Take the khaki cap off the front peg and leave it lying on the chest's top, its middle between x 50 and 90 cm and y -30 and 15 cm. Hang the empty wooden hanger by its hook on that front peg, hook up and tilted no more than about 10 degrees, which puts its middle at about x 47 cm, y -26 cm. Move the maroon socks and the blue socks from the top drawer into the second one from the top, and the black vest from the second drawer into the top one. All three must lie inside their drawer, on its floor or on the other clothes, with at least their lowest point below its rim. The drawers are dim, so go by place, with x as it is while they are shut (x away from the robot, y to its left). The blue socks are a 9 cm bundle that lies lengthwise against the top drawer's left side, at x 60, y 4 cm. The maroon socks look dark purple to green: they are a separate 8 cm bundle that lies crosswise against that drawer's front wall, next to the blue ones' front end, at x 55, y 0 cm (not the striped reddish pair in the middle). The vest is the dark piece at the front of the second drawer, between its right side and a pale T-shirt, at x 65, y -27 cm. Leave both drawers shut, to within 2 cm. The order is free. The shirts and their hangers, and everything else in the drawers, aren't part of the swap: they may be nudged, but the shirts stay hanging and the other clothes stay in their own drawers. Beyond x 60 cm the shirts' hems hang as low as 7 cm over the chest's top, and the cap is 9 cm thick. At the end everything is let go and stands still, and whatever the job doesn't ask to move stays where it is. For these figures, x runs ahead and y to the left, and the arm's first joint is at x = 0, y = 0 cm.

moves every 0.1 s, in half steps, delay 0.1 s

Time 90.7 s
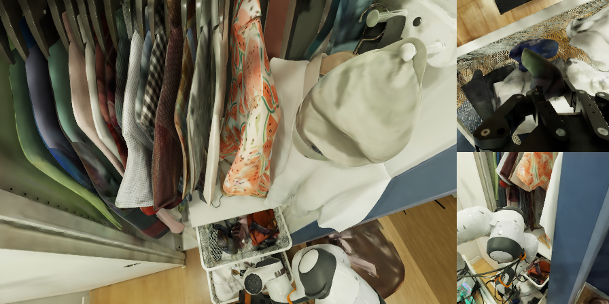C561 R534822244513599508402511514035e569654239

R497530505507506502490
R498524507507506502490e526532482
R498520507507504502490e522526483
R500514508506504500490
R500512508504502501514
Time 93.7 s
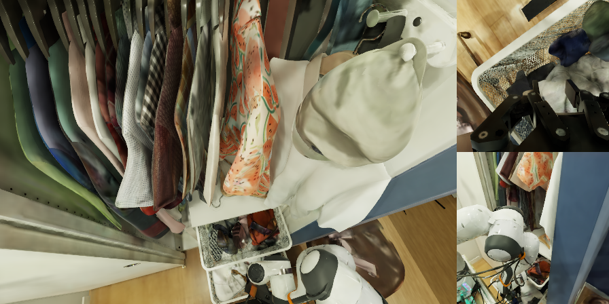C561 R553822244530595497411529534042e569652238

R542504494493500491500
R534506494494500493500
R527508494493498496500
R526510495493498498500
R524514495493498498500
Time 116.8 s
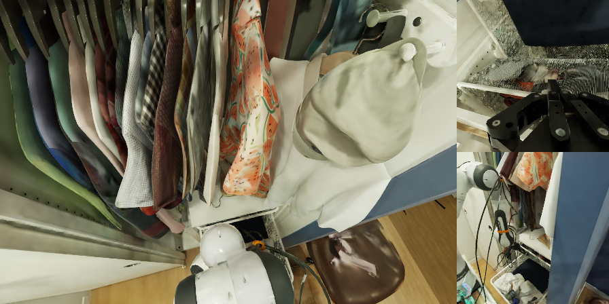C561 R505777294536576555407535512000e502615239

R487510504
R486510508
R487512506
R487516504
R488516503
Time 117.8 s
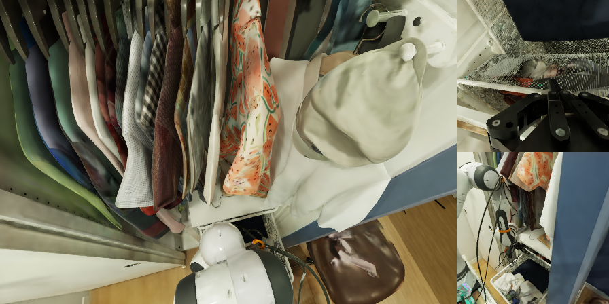C561 R504776298535575556407535513000e501616240

R488514501
R490512501
R490510501
R494506500
hold
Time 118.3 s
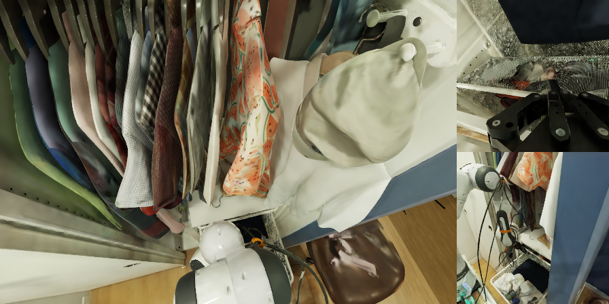C561 R502778299534577554407534512000e501617241

R501498498
R503496497
R503494497
R503494497
R503494497
R503494497
R503494497
R503494495
R518502470489500497500
R532510443477500494500
R540516428471500492500
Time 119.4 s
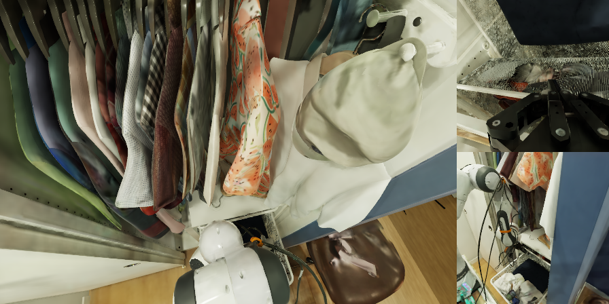C561 R503779297535578551407535510000e501617241

R546518414466500491500
R550520407464500492500
R547518412467500493500
R551518408465500493500
R553520408463500494500
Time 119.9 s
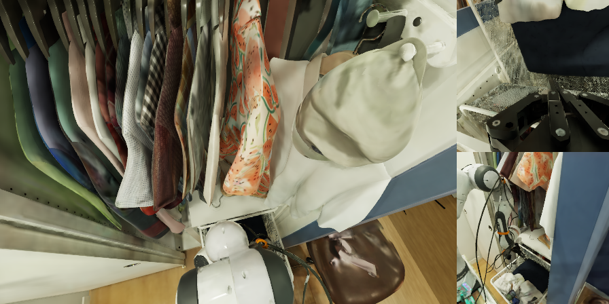C561 R511783283539585534409541502000e502617241

R550518413463500494500
R554520412461500495500
R557522407461500495500
R554524412463500496500
R555528407462500498500
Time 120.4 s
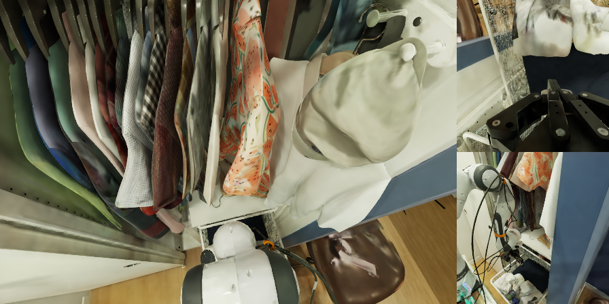C561 R520785270543589515411544493000e505617242

R555532403458500499500
R553534408460500499500
R554536405460500499500
R555540403459500501500
R550538407461502501500
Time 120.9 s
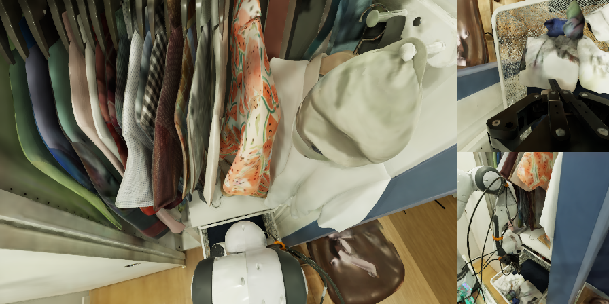C561 R529789257544590495411543483000e510619244

R552540404459502503500
R554542404459502503500
R550542405460500505500
R549546403460500505500
R547550403460500505500
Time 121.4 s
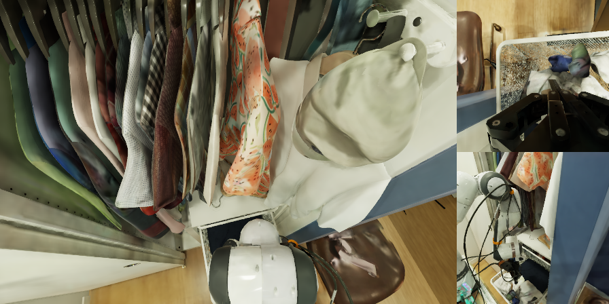C561 R539794244542587475410536475000e518625248

R548554405460500505500
R545564410462500507500
R544570413465500508500
R542576413465500508500
R528562432473500506500
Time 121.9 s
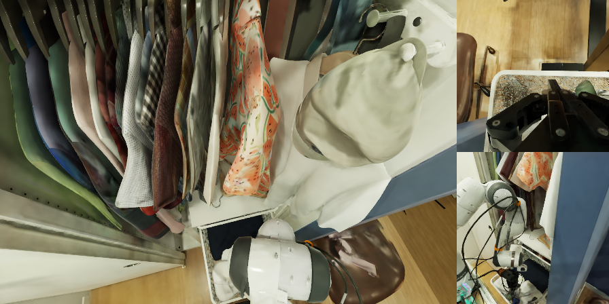C561 R549801230538582458409526468000e527634251

R524568437477500507500
R522574438479498508500
R520574438482498509500
R520580438484500509500
R519582443486500510500
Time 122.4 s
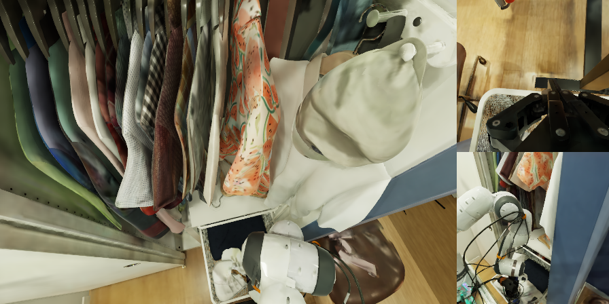C561 R554811222534579450408518465000e535645254

R517582449490500509500
R513582452493500510500e531588508
R508582456497498511500e524588505
R507580459499498511500
R500564465498498507500
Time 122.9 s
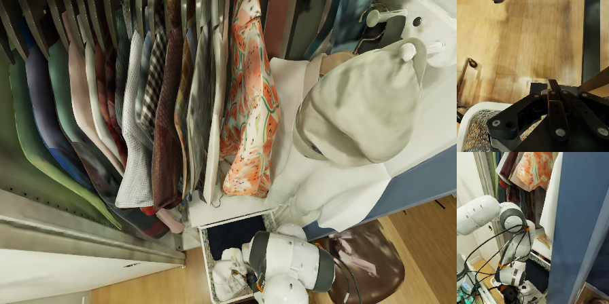C561 R558822216531580448407512465000e539656255

R496546470497498505500
R485532492502496501500
R476524511506492500500
R470518525512490497500
R466516533512490492500
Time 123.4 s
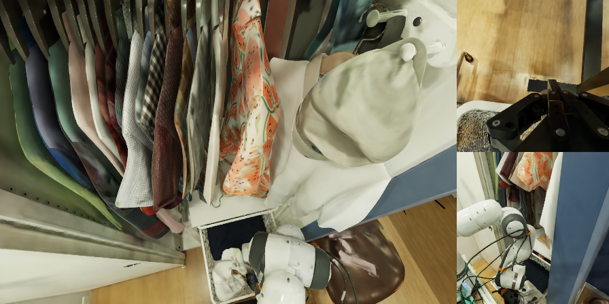C561 R558827218531581451408511462000e537661256

R459516545518488489500
R447518563522486490500
R440520580529484492500
R434522590531484493500
R439522584529486494500
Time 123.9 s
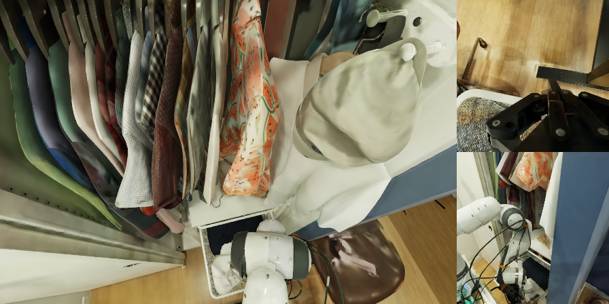C561 R552827229540584464413522456000e524661259

R439522584529486494500e395520503
R441522585532486495500e399520498
R447520578530486496500
R448522579530486498500
R446524582532486497500
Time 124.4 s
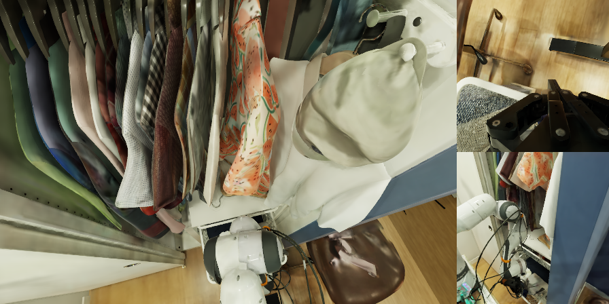C561 R544827245547587483419534452000e507660259

R453524576530488498500
R452524580533486499500
R452522587535486498500
R451522583535486498500
R446520588537486500500
